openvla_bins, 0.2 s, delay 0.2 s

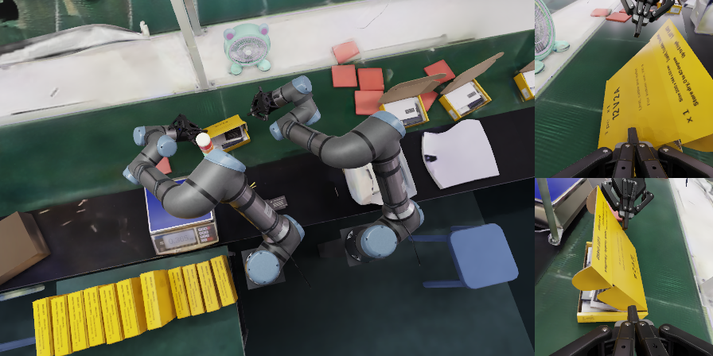R -80 -297 1444, -74 25 63, -34 -94 -2, 0. L -291 -216 1450, 69 -16 71, 43 87 -22, 0. Camera 1485, 1 -25 -97

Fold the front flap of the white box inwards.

131 136 131 133 126 127 0 132 135 134 127 129 128 0
